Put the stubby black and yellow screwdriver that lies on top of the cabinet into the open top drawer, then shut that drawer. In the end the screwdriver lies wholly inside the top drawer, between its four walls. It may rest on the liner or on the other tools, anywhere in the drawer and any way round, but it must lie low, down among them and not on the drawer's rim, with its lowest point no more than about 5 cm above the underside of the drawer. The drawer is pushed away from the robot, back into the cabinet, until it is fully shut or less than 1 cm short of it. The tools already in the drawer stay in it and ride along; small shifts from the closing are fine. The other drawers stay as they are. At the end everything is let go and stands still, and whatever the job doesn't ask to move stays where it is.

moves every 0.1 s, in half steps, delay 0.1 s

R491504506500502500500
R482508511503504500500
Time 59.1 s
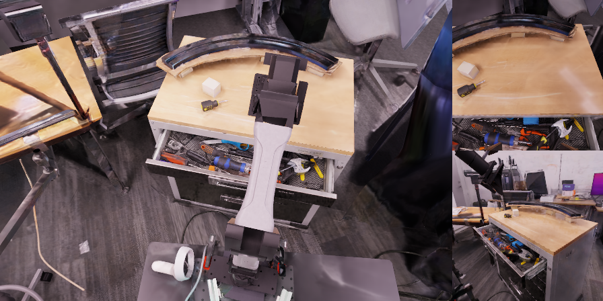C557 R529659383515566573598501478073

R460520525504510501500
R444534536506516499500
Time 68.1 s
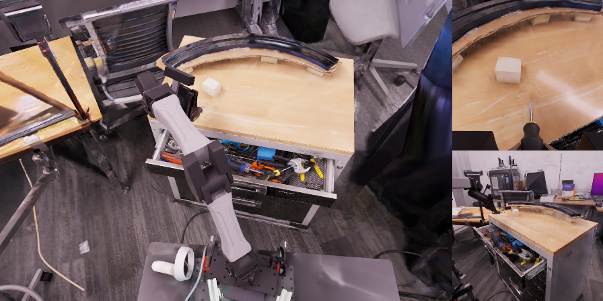C557 R470699415548558566584491447026

R399508411469438529490
R416504432477452525490
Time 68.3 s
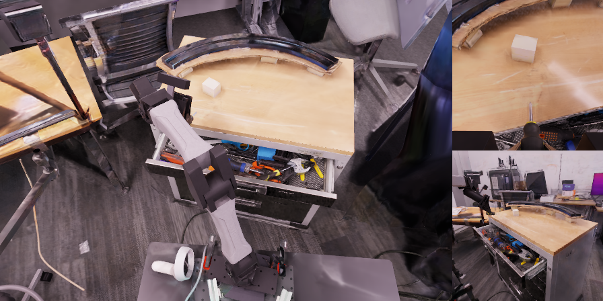C557 R464701407535567566591492460026

R436500446482462521490
R458494467491476516490
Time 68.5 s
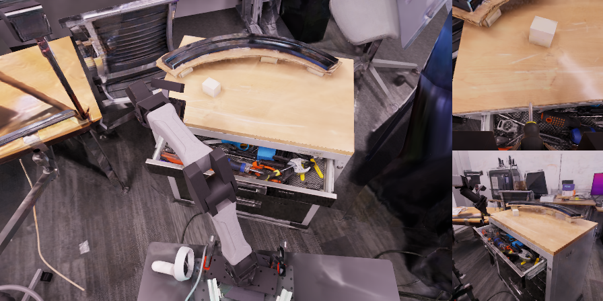C557 R458702403524573564596493471026

R471488479496484512490
R479484485501490513490
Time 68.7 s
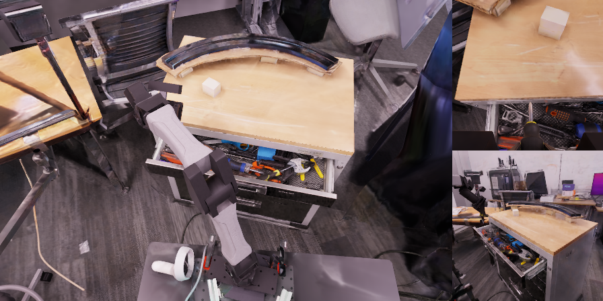C557 R456703401520575563597494476026

R482484487502492511490
R484482488503494510490
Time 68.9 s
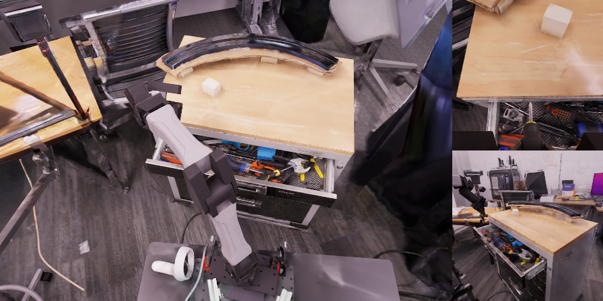C557 R456703400519576562597495477026

R484480491503494510490
R485480494504494508490
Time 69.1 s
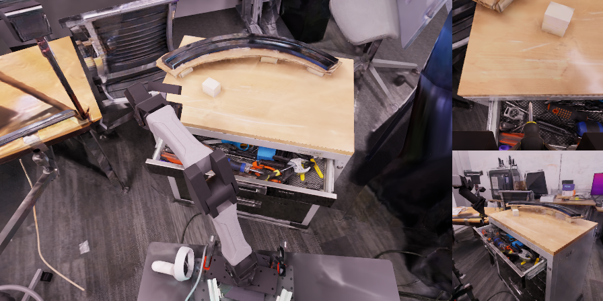C557 R455703400518576562597496478026

R491488496502496507490
R494496498
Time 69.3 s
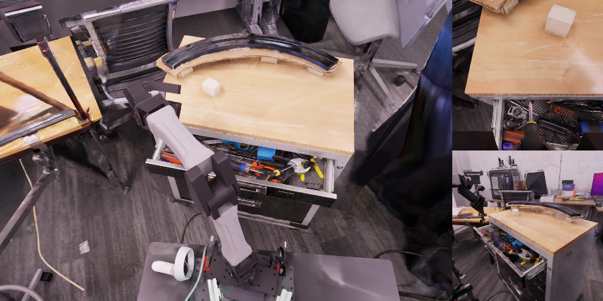C557 R454701399515576564598498479026

R498504499
R500508500
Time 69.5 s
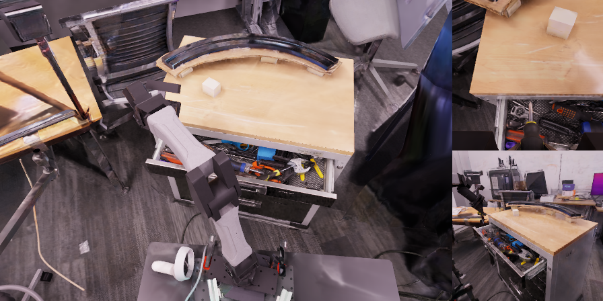C557 R454700399513576564598500480026

R502506501
R502506501
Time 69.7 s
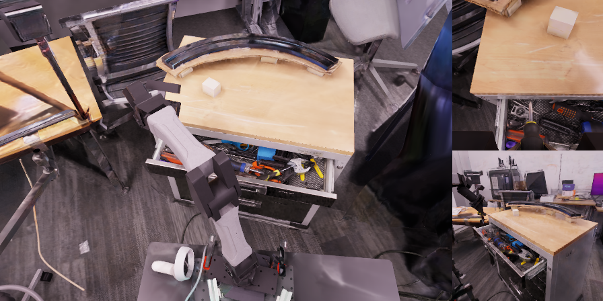C557 R454700399513576564598500480026

R502506501
R502506501
R502506501
R502506501
R502506501
R502504501
R502504501
R502504501
R500504500
R500504500
R500504500
R502504501
R500522500
R500538500
R498570499
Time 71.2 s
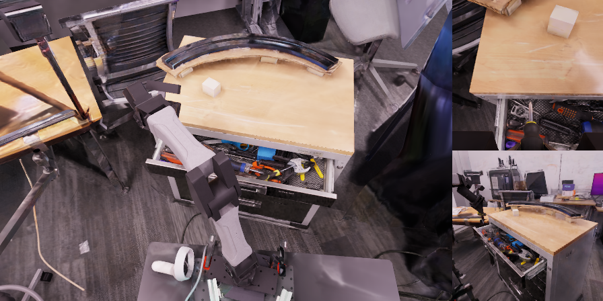C557 R454702399514576563598499480026

R496584502
R492592507506500505490
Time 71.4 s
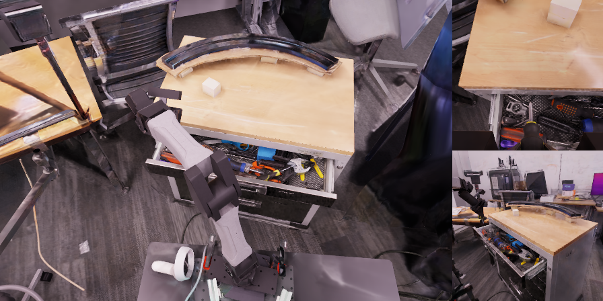C557 R455709397515578561598496480026

R489590512510500507490
R485572524514500508490
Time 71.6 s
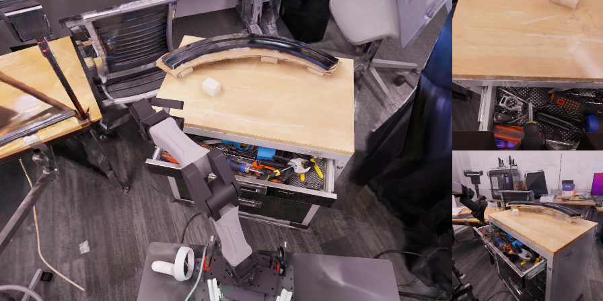C557 R456719396517579559598494480026

R482558534516500509490
R484536550521500508490
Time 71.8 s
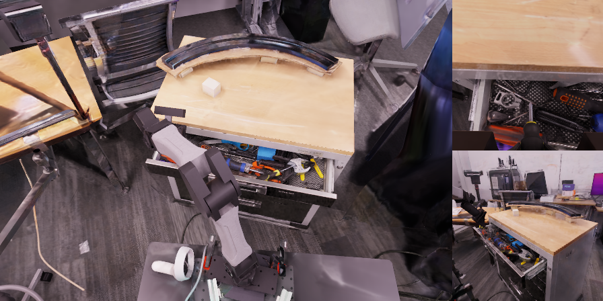C557 R456726395516579560598495480026

R492522559522500504490
R499512563523500502490
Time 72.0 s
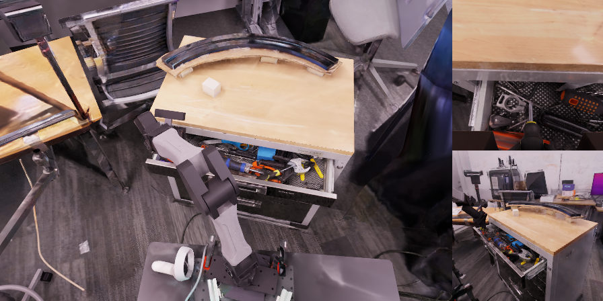C557 R455730398515577562598497481026

R507508569523502499490
R512512561521502498490
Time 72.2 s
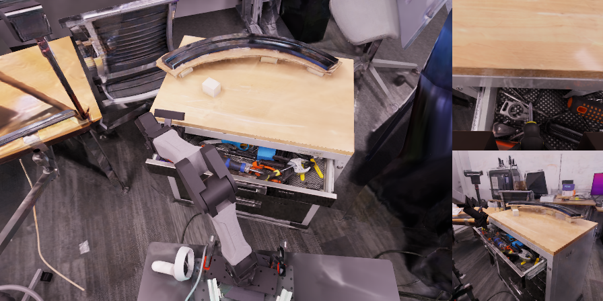C557 R454732401514574565598499481026

R513520554520502497490
R511524540517502497490
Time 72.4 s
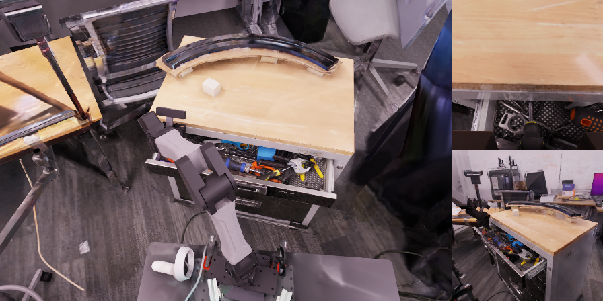C557 R455734406514572568598499481026

R506524532515502496490
R505514524512502497490
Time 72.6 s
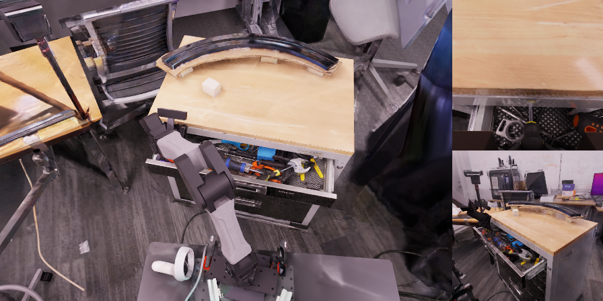C557 R455736408514569571598499481026

R505512516507502498490
R507510508
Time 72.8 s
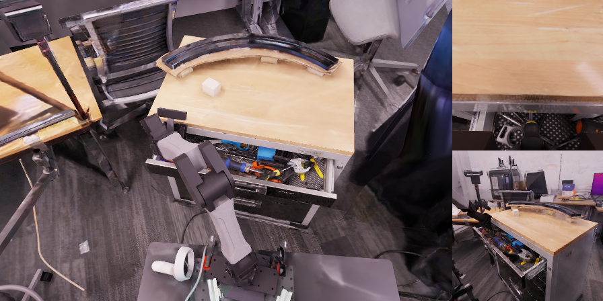C557 R455736410514567573598500481026

R509510504
R509510501
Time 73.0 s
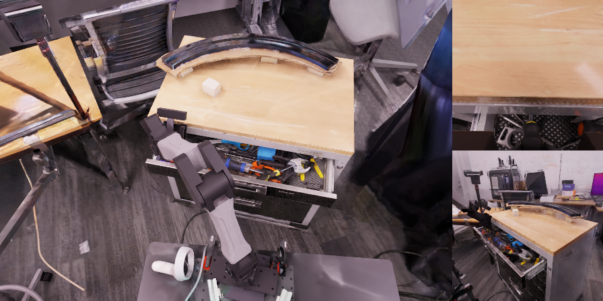C557 R455736410514566574598500481026

R509510501
R509510501
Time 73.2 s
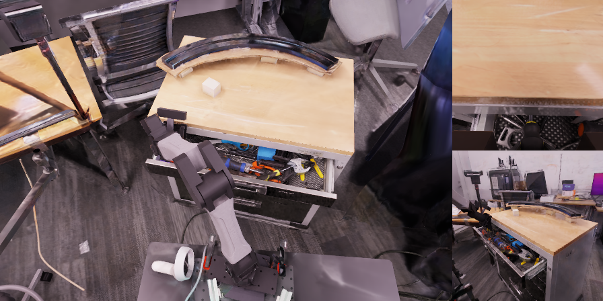C557 R455736410514566574598500481026

R508508499
R507508498
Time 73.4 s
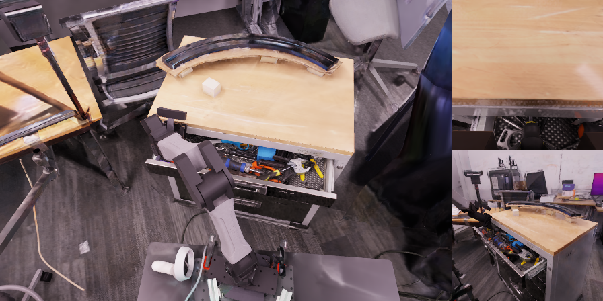C557 R455736411514566574598501481026

R506508495
R506508495
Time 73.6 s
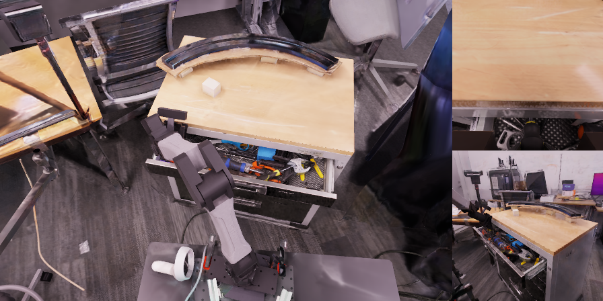C557 R455736411515565574598500480026

R506508495
R504508495
R504508495
R504508495
R504506495
R504506495
R504506495
R504506495
R504506495
R504506495
R504506495
R504506495
R504506495
R504506495
R504498495498500499517
R504492495498500499517
R504492495498500499516
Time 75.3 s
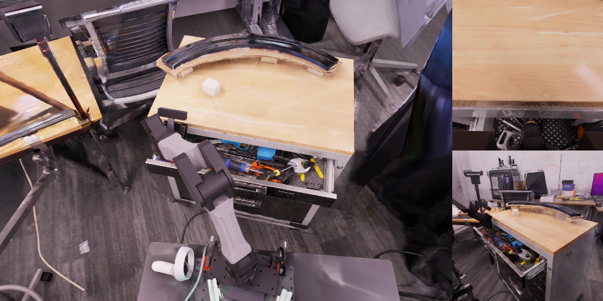C557 R456737411515566574598499480034

R495482504
R484450508510498507500
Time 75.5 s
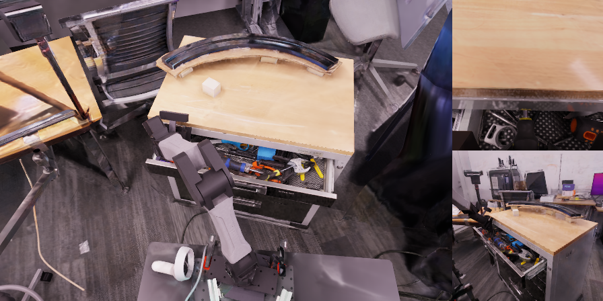C557 R458740409518569571598495480043

R482434504511498508500
R480404493511498508500
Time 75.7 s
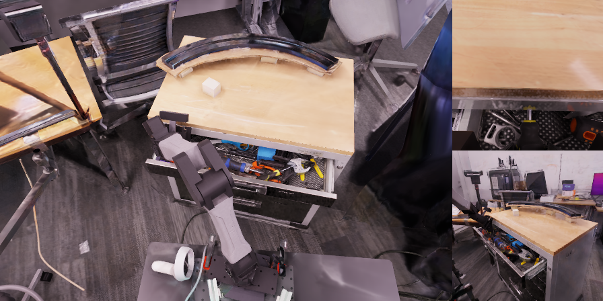C557 R458740409518569570598495480042

R477374481511498508500
R480358456517494510493
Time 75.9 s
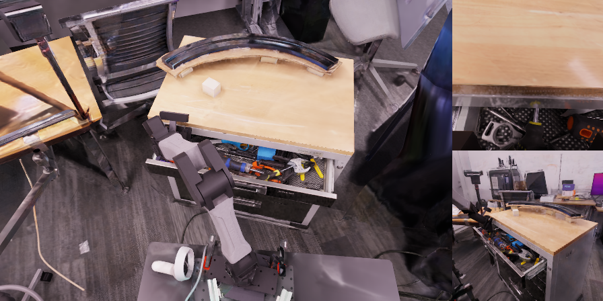C557 R459739407520570568598492480042

R476348441527488514493
R482370415534480518486
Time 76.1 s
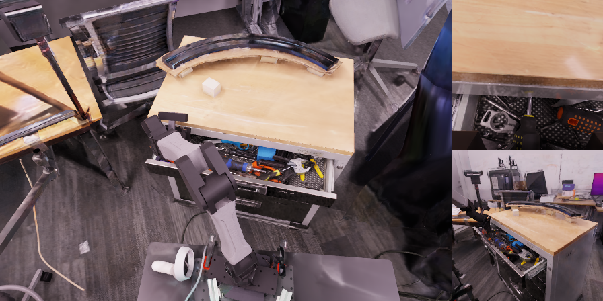C557 R460734402520571567598490482034

R491400400535474516493
R495428395537470517483
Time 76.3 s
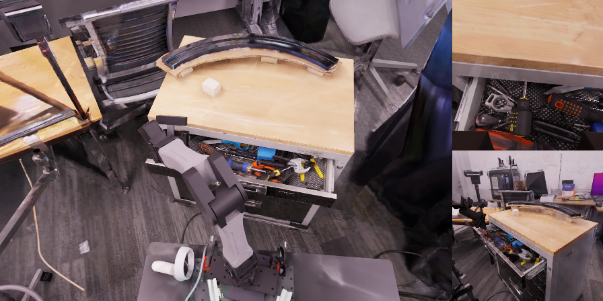C557 R462729392516570570599490487024

R489436403540466519495
R491458434541472522487
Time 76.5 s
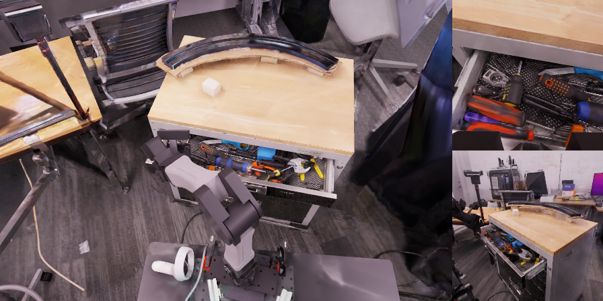C557 R465729379511569572599489495013

R493476465541478525500
R493494510537488527495
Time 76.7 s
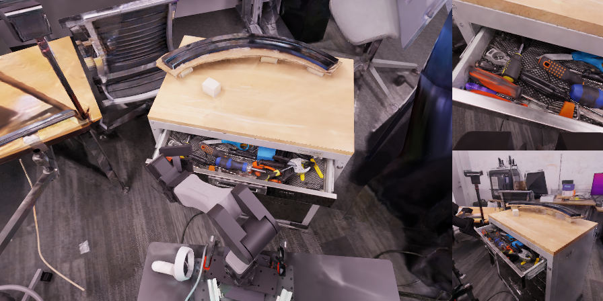C557 R468732370506567574599488503006

R491502536533494529505
R476486554534496532496
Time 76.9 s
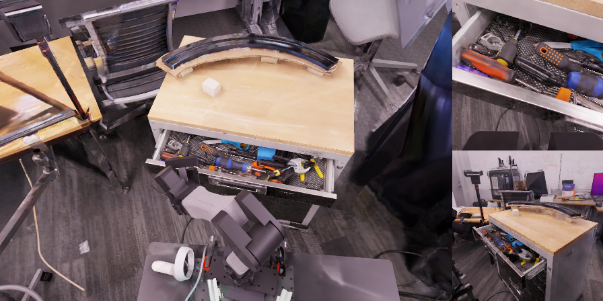C557 R473738366505566575599486505002

R462476559532494534500
R450458552531492532500
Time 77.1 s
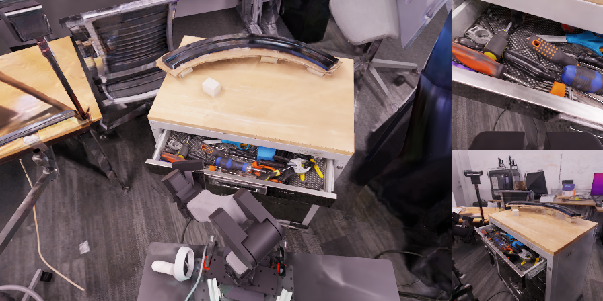C557 R476743367506565576599487504000

R446444547529492531500
R447436543529494528500
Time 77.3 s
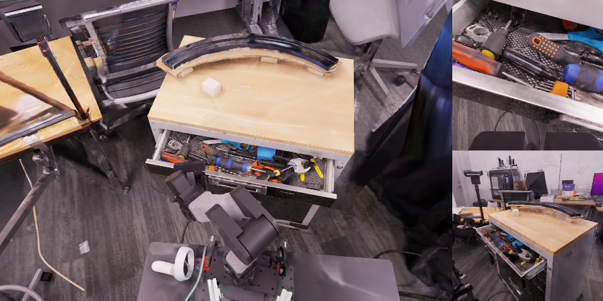C557 R476744368504564577599488504000

R450440538526494526500
R455442534522496524500
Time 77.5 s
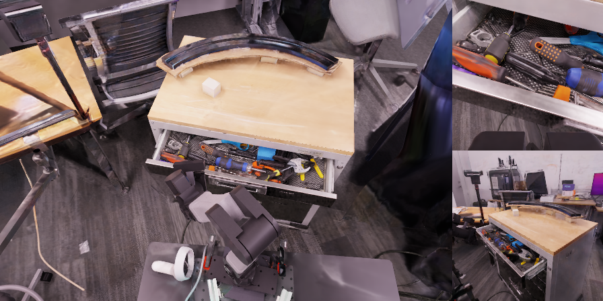C557 R475744369503563578599490505000

R456444533522496524500
R460446531521496523500
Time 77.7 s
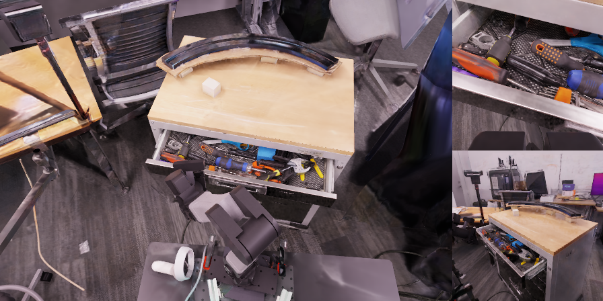C557 R474743369502562578599491505000

R464452529519496519500
R474462523514498515500
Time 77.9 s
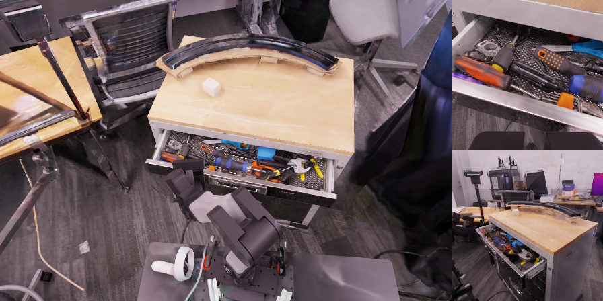C557 R473740371499559581600495505000

R484478515509500509500
R491488509
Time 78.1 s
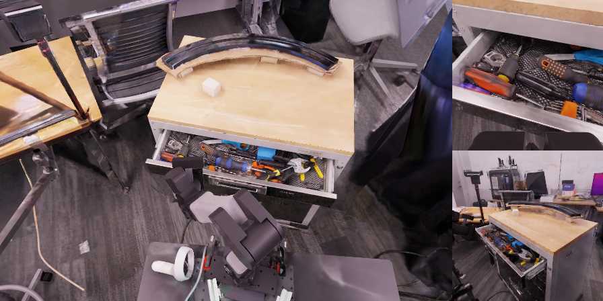C557 R471738373496556583600498506000

R496494502
hold
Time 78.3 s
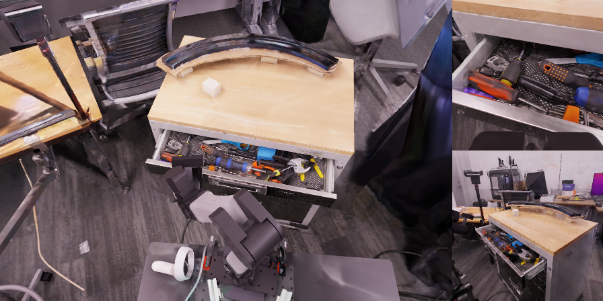C557 R470737373495555584600500506000

hold
hold
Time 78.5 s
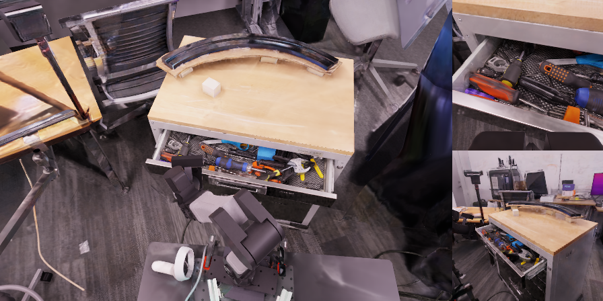C557 R470737373495555584600500506000

hold
R504502498
R504504498
R504504498
R504504498
R504504498
R504504498
R503502500
hold
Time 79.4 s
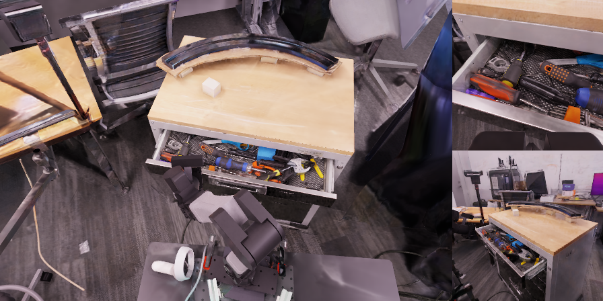C557 R469736373495555584600500506000

R504502508
R505500516
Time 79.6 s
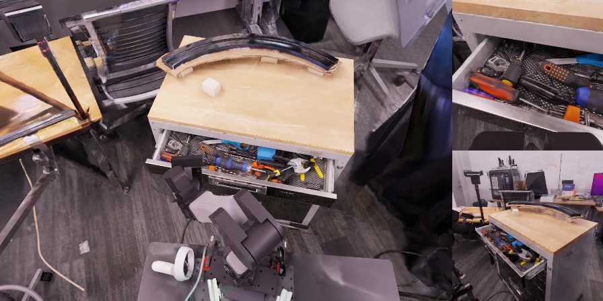C557 R470737373495555583600500506000

R505500524
R507504527
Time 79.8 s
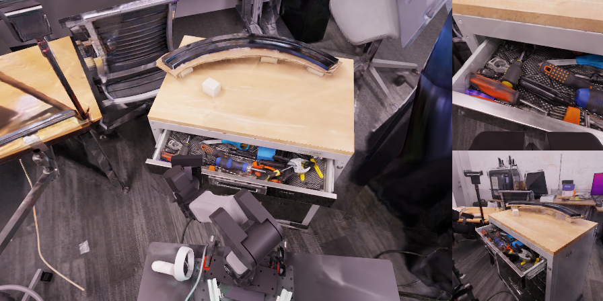C557 R470736374496554584600500505000

R504508528
R502510528498494499500
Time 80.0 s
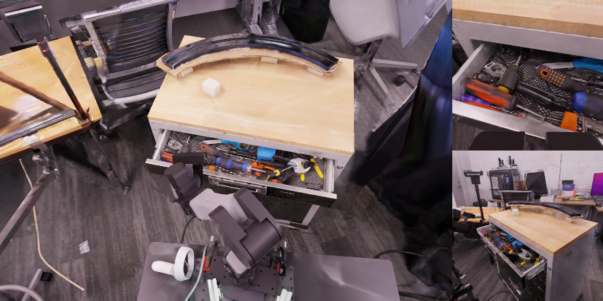C557 R471736376497554584600500504000

R498506530500494500500
R500506537
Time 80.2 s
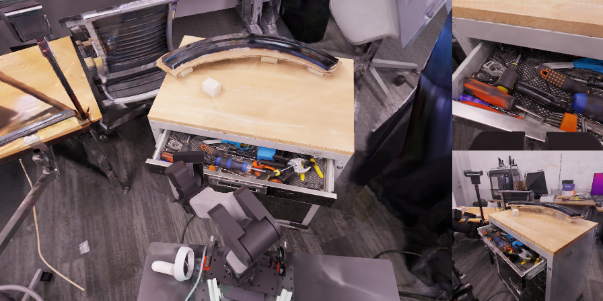C557 R471736377496555583600499505000

R503504544
R505502548
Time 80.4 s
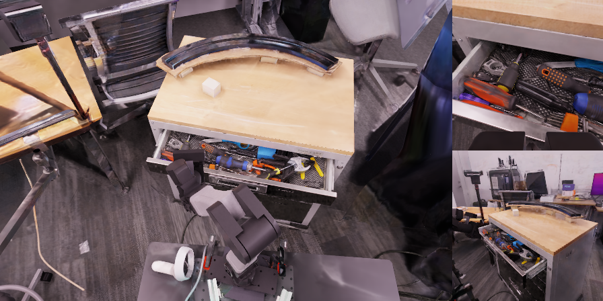C557 R471736378496556583600499505000

R506500559
R509500569
